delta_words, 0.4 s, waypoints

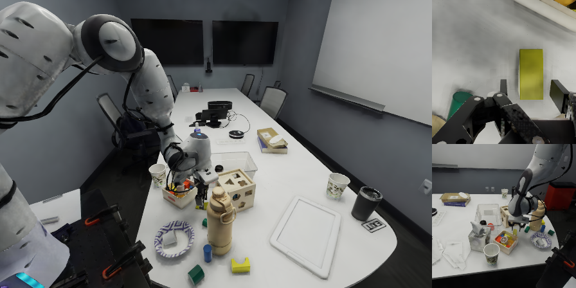R -61 618 593, 1 100 -2, 19 2 98, 54. Camera 657, 0 46 89, 100 0 0

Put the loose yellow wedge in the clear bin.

R right 4 down 22 away 6 tipaway 1 ccw 1 open 1
